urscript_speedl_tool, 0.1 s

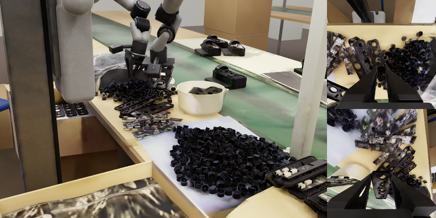R -9 373 1219, 3 99 14, -99 1 15, 48. L -112 377 1348, -24 97 -9, -43 -2 90, 19. Camera 493, 1 35 94, 100 -2 0

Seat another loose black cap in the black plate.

speedl(in_tool([0.000, 0.000, 0.000, 0.00, 0.00, 0.00]), a=5) # right
rq_move(170) # right
speedl(in_tool([-0.158, -0.081, -0.170, -0.24, 0.31, 0.92]), a=5) # left
rq_move(238) # left
